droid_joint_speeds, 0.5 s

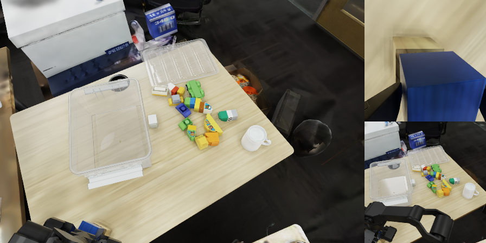R joints 48 92 65 -46 4 -92, 241 246 103, 24 16 -96, 61 74 28, 54. Camera 152 5 749, 44 -17 -88, -37 -93 0

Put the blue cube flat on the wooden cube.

[0.01, 0.04, -0.06, 0.07, 0.04, 0.07, 0.48]
